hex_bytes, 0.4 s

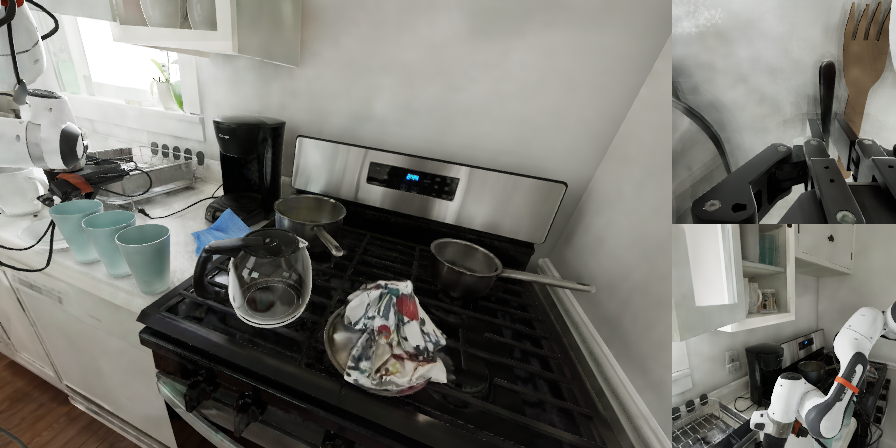R -708 403 721, -24 95 21, -41 9 -91, 17. Camera 423, 5 44 90, 99 -11 0

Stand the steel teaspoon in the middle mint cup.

8208058687AD7F47FCCE0
